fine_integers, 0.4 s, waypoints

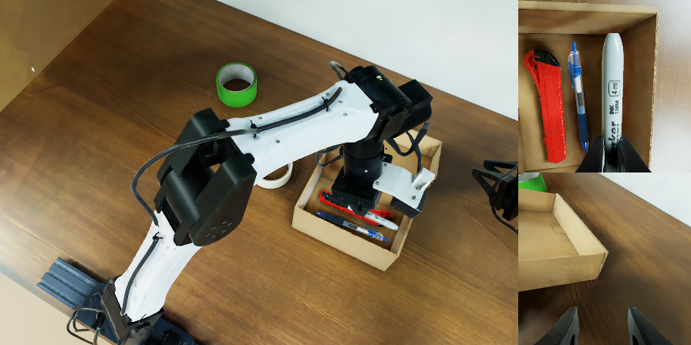R 535 -162 102, 38 85 -37, 88 -45 -14, 33. L 341 6 129, -17 -25 -95, -98 -2 18, 10. Camera 1 10 811, 41 23 -88, 49 -87 0
53520,-16217,10150,-18881,-10313,-11662,3289,34096,566,12934,20534,-19580,819,995

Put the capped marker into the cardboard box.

53469,-16172,10173,-18851,-10354,-11604,3354,33637,936,4737,19520,-17955,-1665,0
